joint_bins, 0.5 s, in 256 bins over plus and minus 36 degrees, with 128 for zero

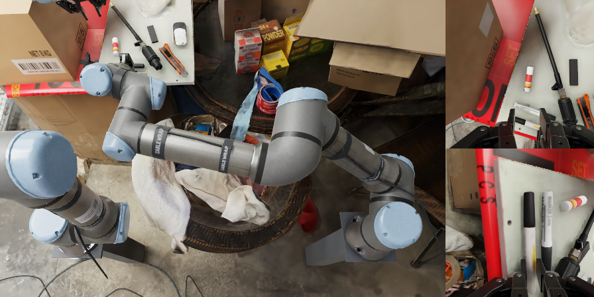R joints -12 -142 -38 -81 52 -16, 471 297 267, 62 0 -78, 78 0 62, 17. L joints -88 -93 -76 -93 93 -18, 550 379 448, 16 6 -99, 34 -94 0, 35. Camera -170 -14 1137, 40 2 -92, 1 -100 -1

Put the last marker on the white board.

130 129 134 119 128 130 77 128 128 128 128 128 128 101
